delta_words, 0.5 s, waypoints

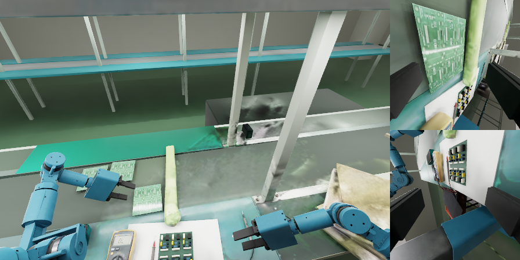R 146 633 275, -88 47 -4, 47 88 1, 71. L -298 695 506, 79 59 15, 58 -81 12, 72. Base. Camera 773, 0 58 81, 100 1 0

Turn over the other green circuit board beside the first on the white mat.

R right 0 tipaway 0 open 1 L right 10 down 32 near 3 tipaway 2 tipright 7 B500500500
